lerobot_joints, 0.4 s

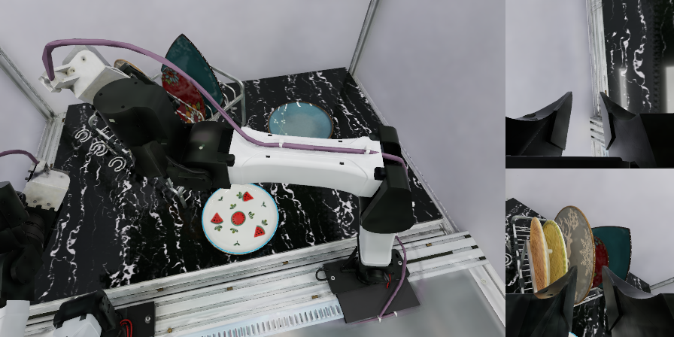R joints 71 107 106 -2 56 -29, 300 110 389, 97 24 -3, 22 -82 53, 29. L joints 7 31 40 -43 -20 40, 186 412 200, 72 43 -54, -7 -74 -67, 36. Camera -120 2 716, 56 -11 -82, -20 -98 0
{"right_j1.pos": 71.0, "right_j2.pos": 107.0, "right_j3.pos": 105.9, "right_j4.pos": -2.0, "right_j5.pos": 56.3, "right_j6.pos": -28.9, "right_grip.pos": 34, "left_j1.pos": 7.3, "left_j2.pos": 31.1, "left_j3.pos": 39.5, "left_j4.pos": -43.2, "left_j5.pos": -19.6, "left_j6.pos": 40.3, "left_grip.pos": 41}

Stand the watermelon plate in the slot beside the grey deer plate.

{"right_j1.pos": 74.7, "right_j2.pos": 98.7, "right_j3.pos": 102.1, "right_j4.pos": -20.7, "right_j5.pos": 57.2, "right_j6.pos": -13.4, "right_grip.pos": 34, "left_j1.pos": 7.3, "left_j2.pos": 31.1, "left_j3.pos": 39.5, "left_j4.pos": -43.2, "left_j5.pos": -19.6, "left_j6.pos": 40.3, "left_grip.pos": 41}
